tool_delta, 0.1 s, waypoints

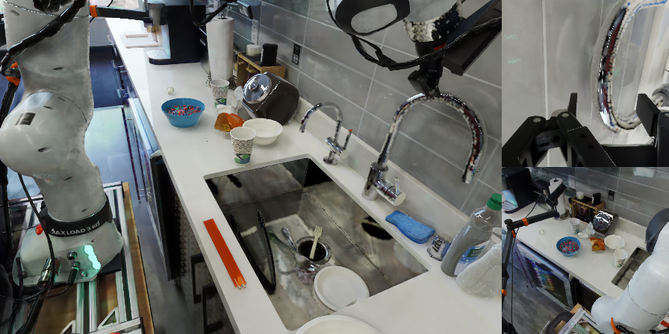R 424 218 665, 61 72 34, -63 69 -35, 60. Camera 798, 3 57 82, 100 -6 0

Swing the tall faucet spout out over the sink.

R500499525499501502499
